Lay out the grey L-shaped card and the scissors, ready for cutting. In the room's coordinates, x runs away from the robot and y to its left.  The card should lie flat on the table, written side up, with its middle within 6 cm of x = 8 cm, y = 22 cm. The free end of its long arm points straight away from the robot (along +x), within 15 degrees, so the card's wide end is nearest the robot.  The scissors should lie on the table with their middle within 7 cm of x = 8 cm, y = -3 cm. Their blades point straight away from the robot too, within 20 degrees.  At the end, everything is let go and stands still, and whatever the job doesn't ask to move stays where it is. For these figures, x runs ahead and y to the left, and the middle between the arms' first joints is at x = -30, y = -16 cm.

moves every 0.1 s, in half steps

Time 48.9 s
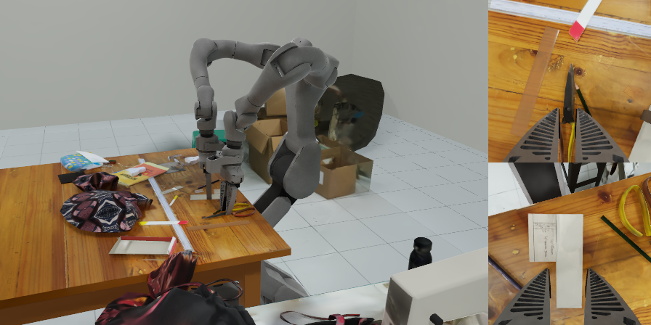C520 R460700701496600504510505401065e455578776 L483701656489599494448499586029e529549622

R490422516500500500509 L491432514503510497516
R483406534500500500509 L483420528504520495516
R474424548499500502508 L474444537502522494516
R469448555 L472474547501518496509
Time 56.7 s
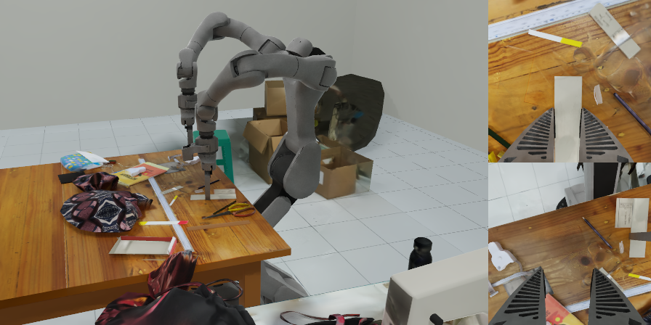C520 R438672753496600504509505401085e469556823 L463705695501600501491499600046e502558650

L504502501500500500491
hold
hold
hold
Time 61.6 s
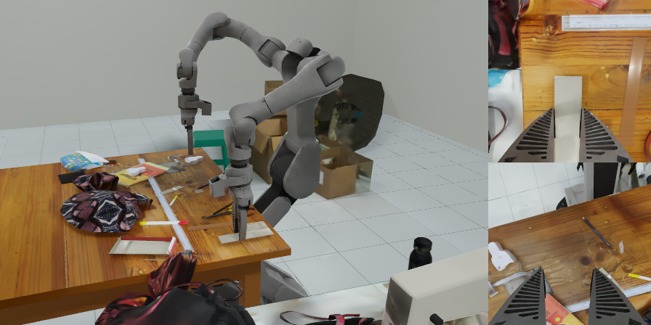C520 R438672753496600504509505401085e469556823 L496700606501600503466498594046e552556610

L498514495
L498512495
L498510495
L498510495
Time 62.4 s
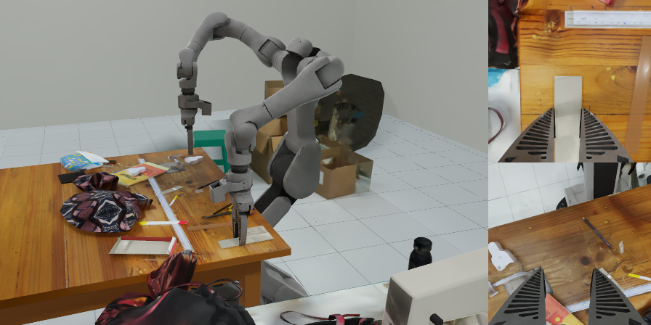C520 R438672753496600504509505401085e469556823 L497704605501600503464498593046e551558610

hold
L494498500
L496498501
hold
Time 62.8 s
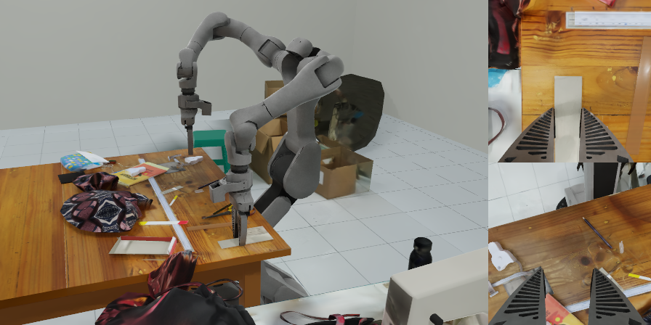C520 R438672753496600504509505401085e469556823 L496704604501600502465498593046e551557610

hold
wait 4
L500500500498500499521
L500500500500500500521
L501500503501500498514
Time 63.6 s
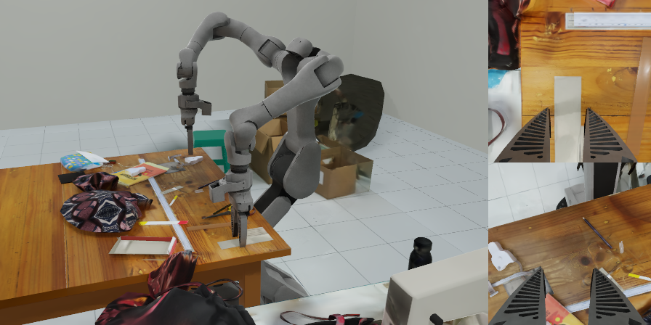C520 R438672753496600504509505401085e469556823 L496704604501600502465499594064e550557610

hold
hold
L502500505
hold
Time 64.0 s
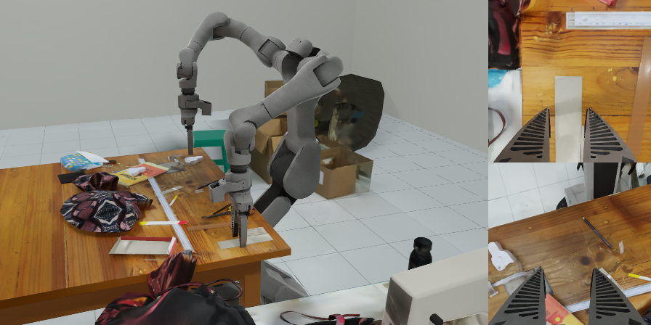C520 R438672753496600504509505401085e469556823 L496704604501600502465499594065e550557610

L499478502
L499456502
L496420501499500502510
L496394501499500502510
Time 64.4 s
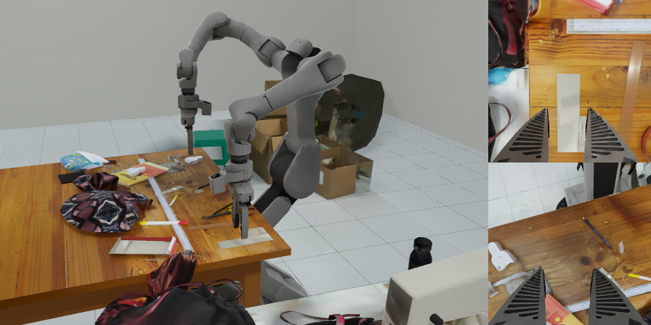C520 R438672753496600504509505401085e469556823 L497693604502600502464499593071e554553611

L490384498501500503516
L491388497499500502512
L494434494499500502507e521480506
L493474495e513496500
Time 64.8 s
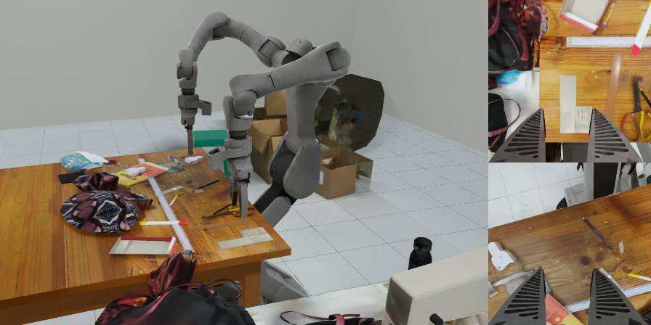C520 R438672753496600504509505401085e469556823 L496677604501600502465498594084e559546612

L500498500
hold
hold
hold
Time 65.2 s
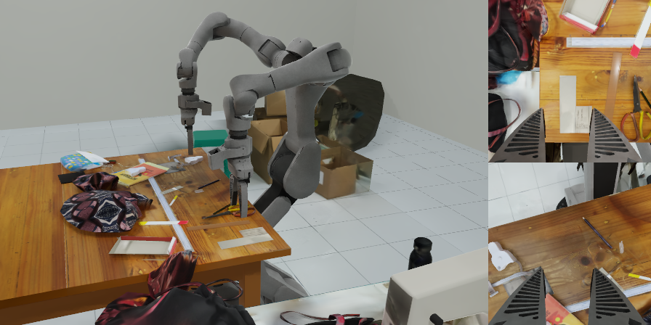C520 R438672753496600504509505401085e469556823 L496677604501600502465498593084e559546612

hold
hold
hold
hold
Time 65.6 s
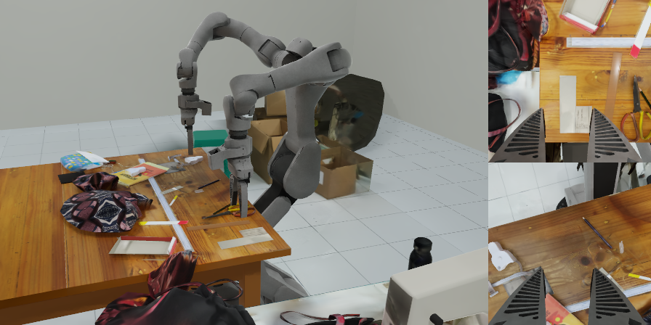C520 R438672753496600504509505401085e469556823 L496677604501600502464498593084e559546612

hold
hold
hold
hold
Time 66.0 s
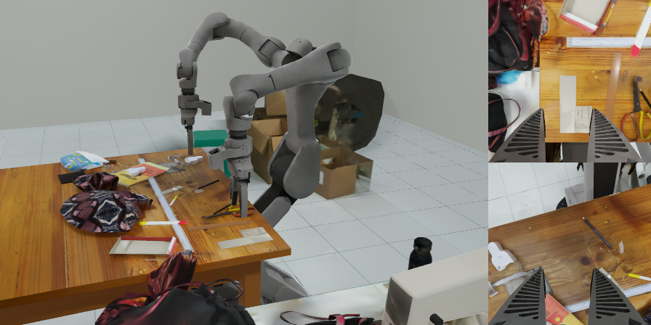C520 R438672753496600504509505401085e469556823 L496677604501600502464498593084e559546612

done
